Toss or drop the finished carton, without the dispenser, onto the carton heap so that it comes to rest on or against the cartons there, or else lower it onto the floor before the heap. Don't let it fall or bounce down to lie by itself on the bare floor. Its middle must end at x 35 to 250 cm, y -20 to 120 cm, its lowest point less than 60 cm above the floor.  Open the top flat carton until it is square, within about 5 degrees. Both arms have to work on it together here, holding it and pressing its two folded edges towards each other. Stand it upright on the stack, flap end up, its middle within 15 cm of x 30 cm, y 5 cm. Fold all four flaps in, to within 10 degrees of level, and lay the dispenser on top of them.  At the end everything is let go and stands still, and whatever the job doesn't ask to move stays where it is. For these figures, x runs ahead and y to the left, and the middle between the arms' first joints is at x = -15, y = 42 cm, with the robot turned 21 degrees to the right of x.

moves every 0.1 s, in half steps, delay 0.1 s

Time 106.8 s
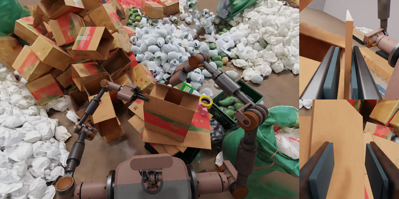C556 R525706421448582522540501592026e602645331 L498710390592501460463463415008e390750361

R493506481 L509510519467500515500
R493506481 L509510519467498515500e514496503
R493508481 L509512519467498515500e514496503
R495508482 L507514517467500513500
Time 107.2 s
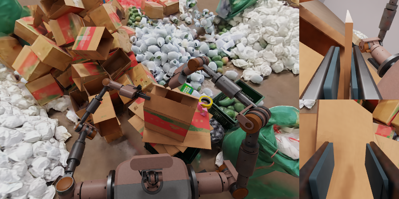C556 R524707417448582522540501592026e602643328 L500712394592501460469438428008e392748362

R495508482 L507514516467500513500
R495506482 L507516516467500515500
R495506482 L507516516465500515500
R495496482500500502516 L503508508484500507509e490482503
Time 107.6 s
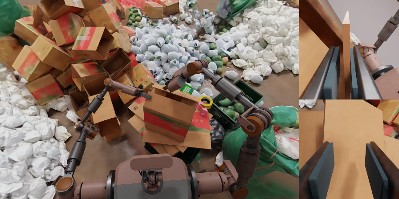C556 R523708414448583522540501592026e602642326 L501715397592501460477419446008e393746362

R495488482500500502516 L500498500504500498509e484482501
R495486482500500500509 L490496503
R495490480 L481498509
R495492480500500500506 L477498510
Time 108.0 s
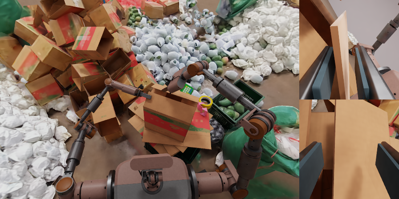C556 R522706411447582523541501591046e603641323 L501716398591501459477418447016e392744363

R495492480 L477498510
R497492480500500500506 L479498512
R497492480 L479498512
R497496488e491494483 L486498507e486486501
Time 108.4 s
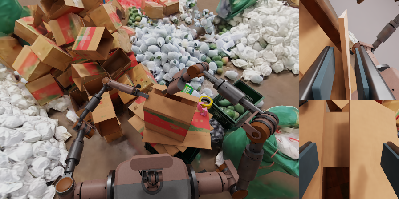C556 R522705407448582523541501591054e603639319 L497716400591501459477418447016e390743362

R497496488e489494485 L488498507e486486501
R497496488 L486500507
R497494488 L486498507
R499496490500500500505 L486494505500500500510
